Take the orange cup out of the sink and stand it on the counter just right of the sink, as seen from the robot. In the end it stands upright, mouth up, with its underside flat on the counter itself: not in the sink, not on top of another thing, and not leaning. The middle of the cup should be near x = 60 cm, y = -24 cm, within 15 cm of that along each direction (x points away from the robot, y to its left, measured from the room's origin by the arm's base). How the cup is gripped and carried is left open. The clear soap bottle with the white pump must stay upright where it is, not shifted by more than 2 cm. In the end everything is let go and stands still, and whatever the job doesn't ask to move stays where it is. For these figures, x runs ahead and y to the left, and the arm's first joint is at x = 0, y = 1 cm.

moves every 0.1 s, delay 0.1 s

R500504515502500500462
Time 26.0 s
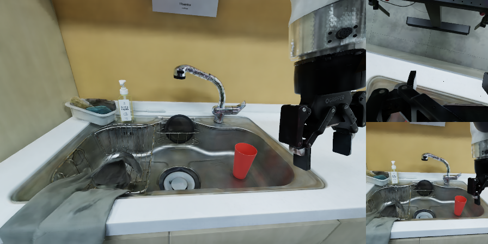C526 R559540288521595476405513471087e589432201

R499508529503500501462
R499510537504500501465
R501513546504500501476
R502514552504501501486
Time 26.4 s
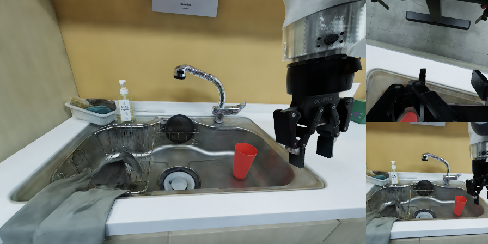C526 R558542293520596479405513471058e588433205

R502514554504501501500
R502514555504501501500
R502515556504501501500
R502515555504500501500
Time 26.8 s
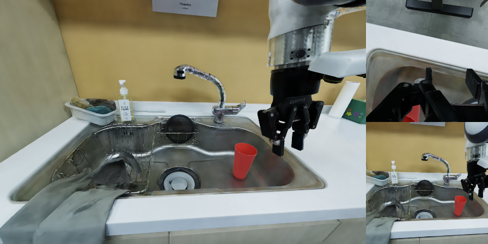C526 R558546306518597483405513472049e587434215

R502516555504500501500
R502516555504500501500
R502516555504500501500
R502518555504500500500
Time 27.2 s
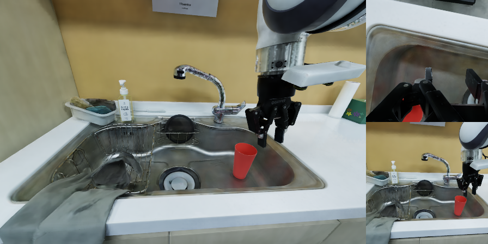C526 R558551320516598487405512472049e586437225

R502519556505500500500
R502519554505500501500
R503521554505501501500
R503521554505501501500
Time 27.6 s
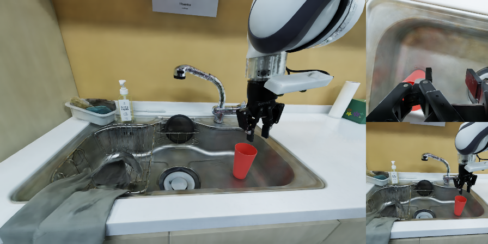C526 R558556334515598492405512473049e585441236

R504521553504501501500
R504524553504500501500
R504525552505500501500
R504525548505500500500
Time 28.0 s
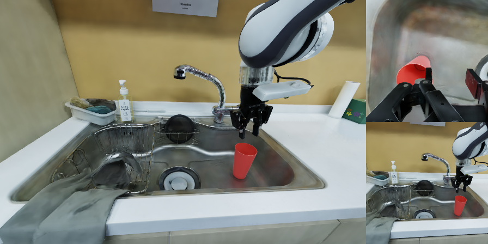C526 R558562346513599496404512474049e584447245

R504520538504500500500
R504518532
R504515528503500500500
R504513525
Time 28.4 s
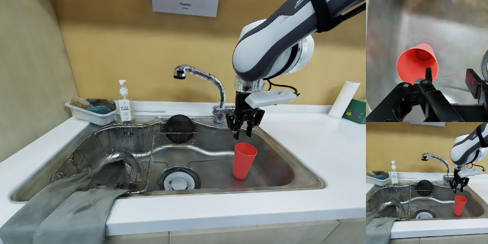C526 R558569356513599499404512475049e583453253

R505512522
R505511520503500500500
R505509518
R505508516
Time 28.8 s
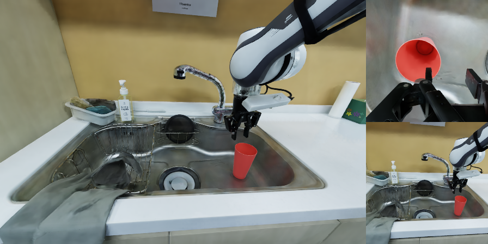C526 R558572360512599500404512475049e583456256

R506508515
R505507515
R505507514
R505505512
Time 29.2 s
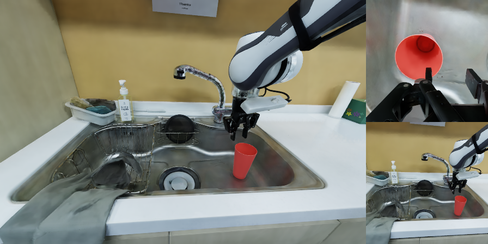C526 R558574362512599501404512475049e583458258

R505503510
R505501509
R505500508
R505500506
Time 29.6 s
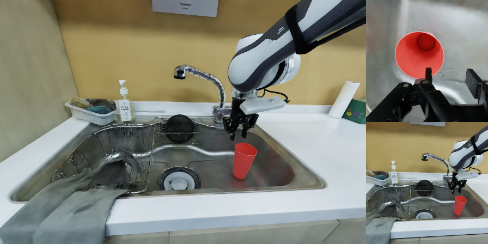C526 R559575364512599501404512475049e583459259

R503501504
R501501502
hold
hold
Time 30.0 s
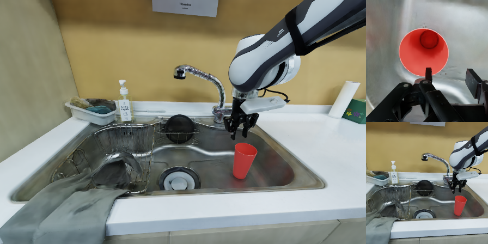C526 R560575365512599502404513475049e583460260

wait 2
R500514495
R501527491
R502537488
R502531488
R504527491
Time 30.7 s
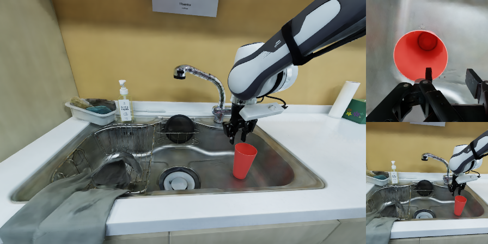C526 R559582364512599502404512474049e583461261

R504522494
R505519496
R504517496
R504515496
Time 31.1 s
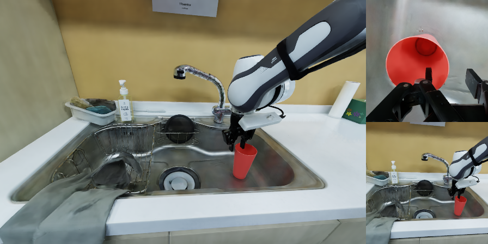C526 R560589363512599502404512473049e583464263

R503513496
R503511496
R503510496
R503510496
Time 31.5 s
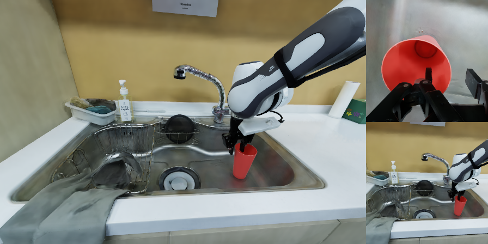C526 R561593363512599502404512473049e583466264

R503509497
R503507497
R502504497
R502501497
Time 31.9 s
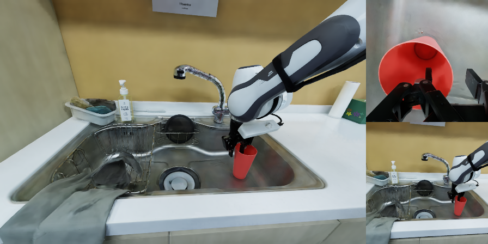C526 R561595363512599502404512473049e583467265

R502500497
R502500497
R502500497
R501500497
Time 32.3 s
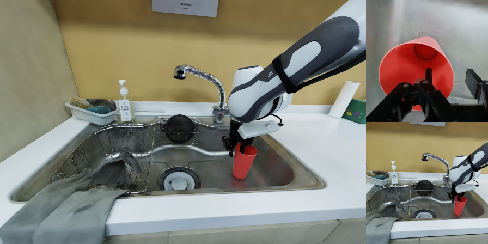C526 R561596363512599502404512474049e583467265

R500499497
R500499497
R500498498
R500498498
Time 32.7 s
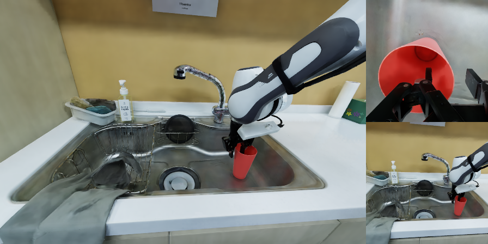C526 R561596363512599502404512475049e583467265

R501497499
R501497499
R501497499
R500498499
hold
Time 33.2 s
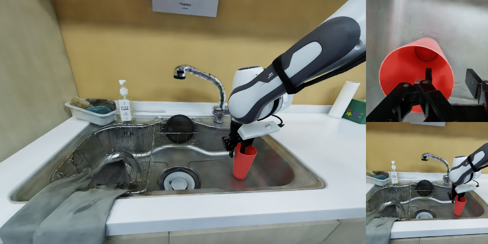C526 R561596363512599502404513475049e583467265

hold
hold
hold
R500500500500499500460
R500500500500499500460
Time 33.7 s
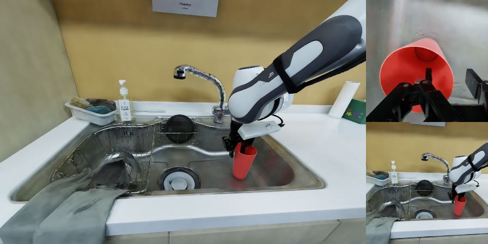C526 R561596362512599502404513475048e583466265

R500500500500499500460
R500500500500499500463
R500500500500500501474
R500500500500500501484
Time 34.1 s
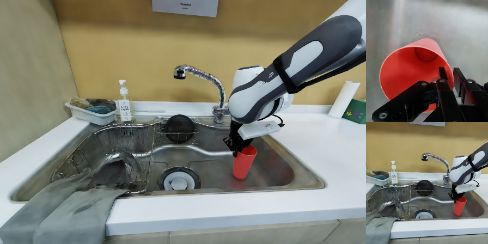C526 R561596362513599502404513475010e583466265

R500500500500500501495
hold
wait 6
R499483499
R499466499
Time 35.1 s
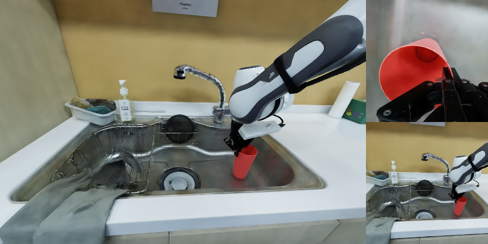C526 R562595362512599503404512475004e583465264

R499446499
R500432496
R502426493498500501496
R503425492
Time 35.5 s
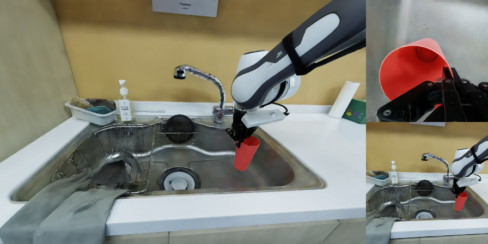C526 R562582364511599504404512475004e584460260

R506427491497500501496
R508430491497500501496
R510431492497500501496
R512432494497500501496
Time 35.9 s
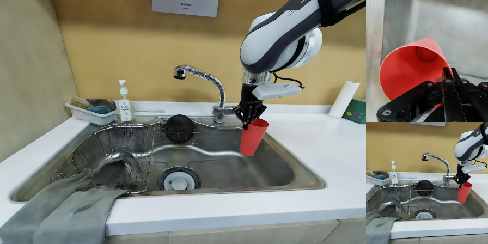C526 R564561363510599504404511475004e586452252

R517434496
R521437497
R515457498
R508475498
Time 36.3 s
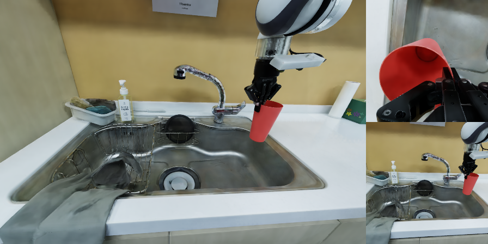C526 R570541362510599503404510474004e588447246

R500491499
R496498500
R496500500
R496500501
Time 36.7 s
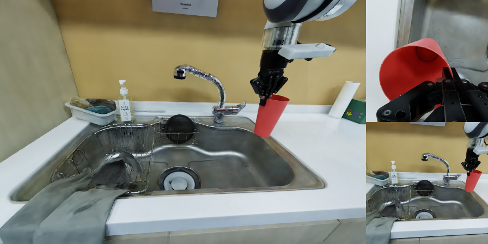C526 R572537361510599503404510474004e589445244

R497499502
R498499504
R499500504
R499501504
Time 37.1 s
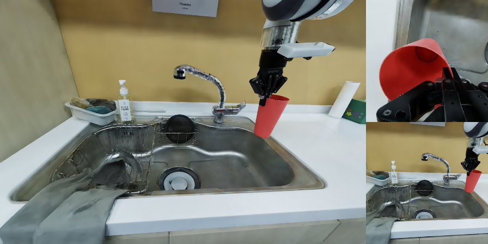C526 R571537361510600502404510474004e589446244

R500501502
hold
hold
hold
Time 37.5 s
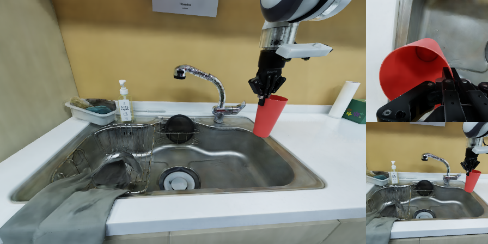C526 R571537362509600501404509474004e589447245

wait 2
R515499497
R530498495
R540497494
R547497491
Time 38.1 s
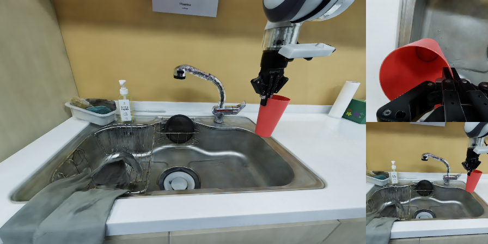C526 R575537362509600501404509475004e590446245

R550496488
R548496486
R548496485
R548497486
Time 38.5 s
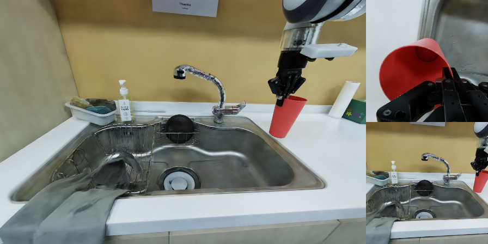C526 R589537361509600500403509476004e593445244

R547497487
R547499488
R548500489
R547501489
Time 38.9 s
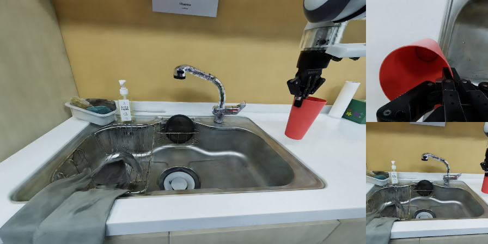C526 R603536359509600499403509476004e597444242

R547503489
R546505490
R543505490
R530504492
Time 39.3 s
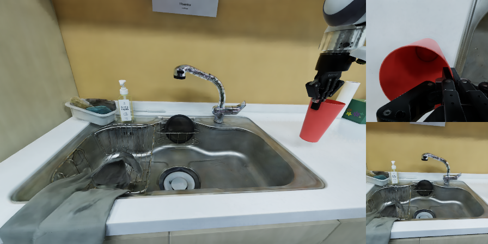C526 R617537357509600499403509476004e600444241

R523508493
R516512495502498499496
R514515495502498499496
R513515496
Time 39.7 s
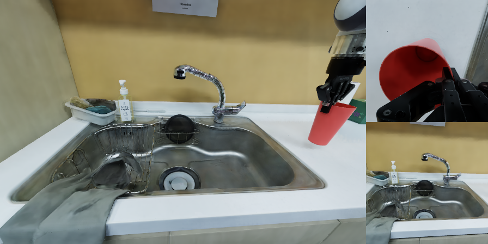C526 R624540355509600499403508476004e601444241

R512514498503499499496
R510513500503499499496
R508512500502498499496
R506512501502498499496
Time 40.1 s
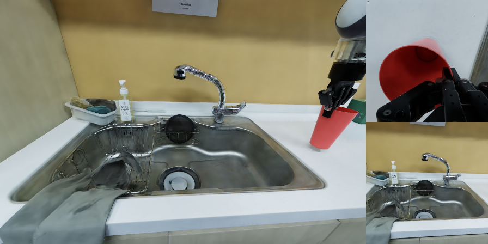C526 R627543354509600499403508476004e602444241

R505513501502498499496
R505513501503498499496
R505510501503498499496
R505507501502499499496
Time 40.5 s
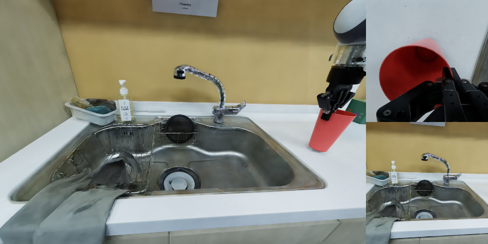C526 R627546354509600499403508475004e602444242

R505504500
R505502501
R505502501
R505502501
R504502500
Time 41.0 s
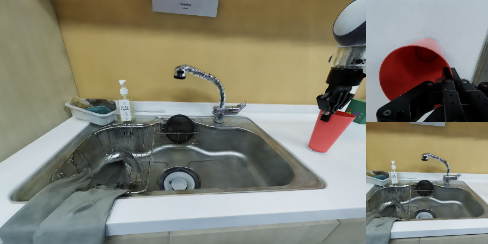C526 R627547355509600499403508476004e602445242

R502502499
hold
R499501498
R498501498
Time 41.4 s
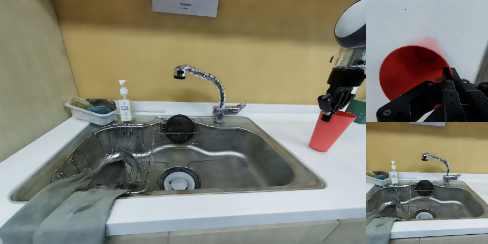C526 R628547355510600501404509475004e602444242

R498501497
R499501498
R499501498
R499501498
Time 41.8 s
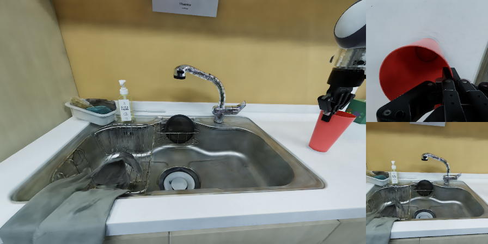C526 R628547355510600501404510475004e602444242

R499501498
R499501498
R499501498
R499501498500500500526
R500501499500500500526
R500501499500500500524
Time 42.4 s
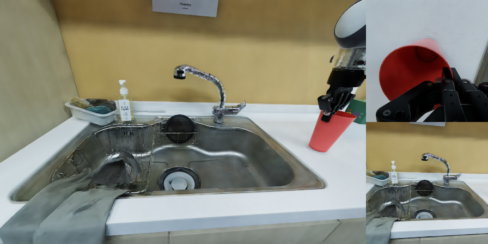C526 R628547354510600501404510475010e602444241

R501497502501500500515
R502494505
R502494505
R502494504
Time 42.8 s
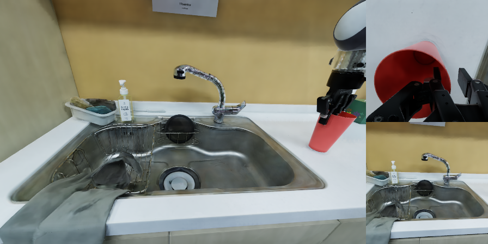C526 R628548354510600500404509474030e602444241

R502496503
R501498502
R501500502
hold
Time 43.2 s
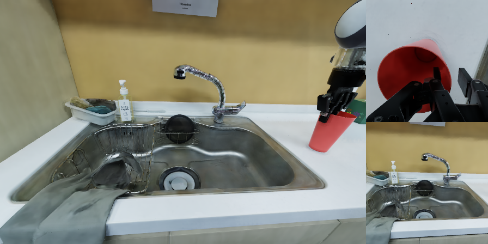C526 R628547354510600501404510475030e602444241

hold
R501484501499500500540
R501467501499500500540
R500448499499500500540
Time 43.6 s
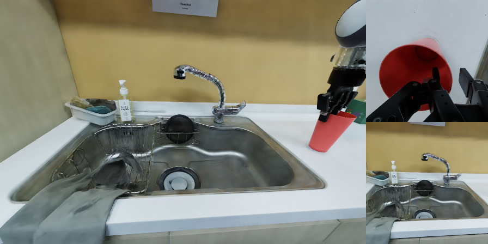C526 R628545355510599502404510475037e602444240

R499436497499500500540
R498450495499500500535
R497470495499500501525
R497490495498500501515
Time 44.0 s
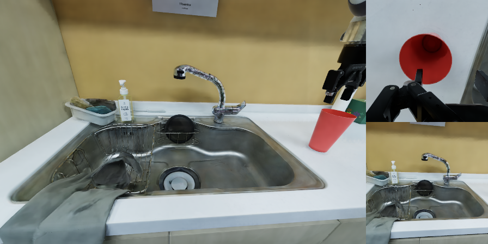C526 R629529356511599503404511475077e601442238

R497502495497500501506
R497504496497500501500
R497504497
R497503499
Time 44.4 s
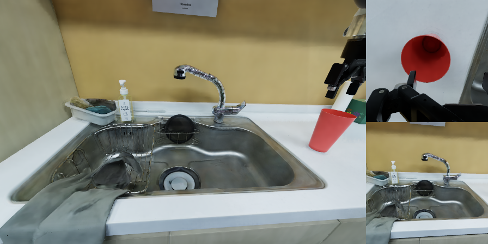C526 R629528355511599502404511475087e601441237

R497502500
R498501501
R498500502
R499499502
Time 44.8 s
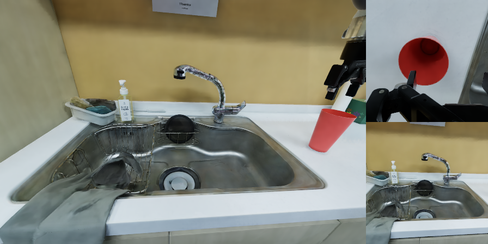C526 R628529354510599501404510475087e601442237

hold
hold
hold
hold
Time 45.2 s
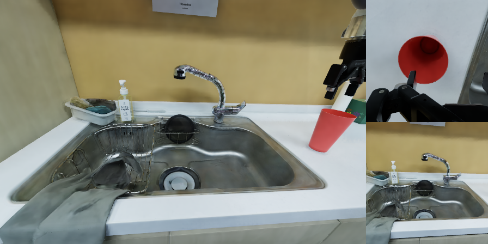C526 R628528355510599501404510475087e601442237

hold
hold
hold
hold
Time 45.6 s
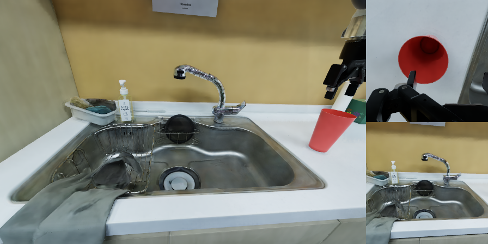C526 R628528355510599501404510475087e601442237

hold
hold
hold
hold
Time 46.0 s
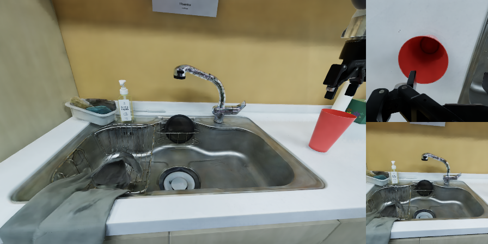C526 R628528355510599501404510475087e601442237

hold
hold
hold
hold
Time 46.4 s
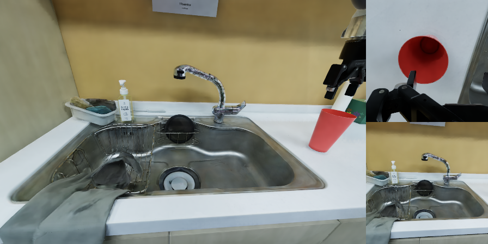C526 R628528355510599501404510475087e601442237

done
